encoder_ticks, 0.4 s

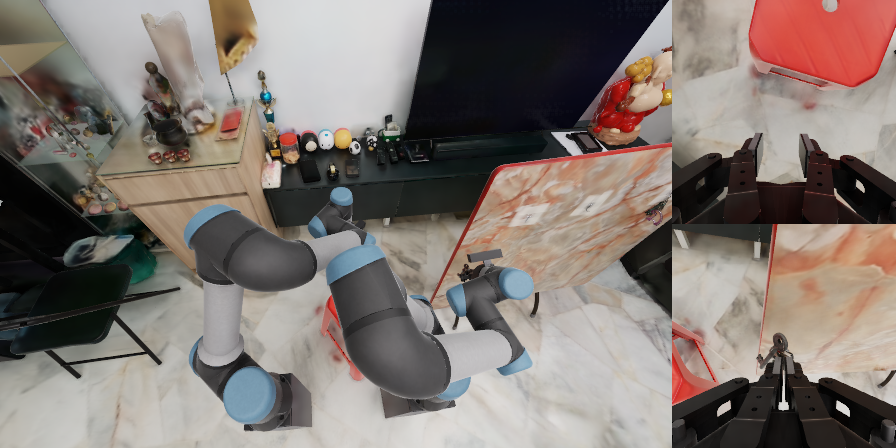R joints -260 -118 155 -143 -60 -78, 300 -474 324, 53 -16 -83, 0 -98 18, 2. L joints -221 -63 103 -131 -90 93, 534 -42 237, 0 -1 -100, -72 69 -1, 32. Camera -91 23 1173, 62 -4 -79, -9 -100 -3
-908,710,3807,416,1361,1156,2,-468,1337,3223,559,1019,3102,32

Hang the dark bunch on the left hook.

-954,883,3767,-81,1390,1347,0,-526,1357,3241,521,1024,3155,32
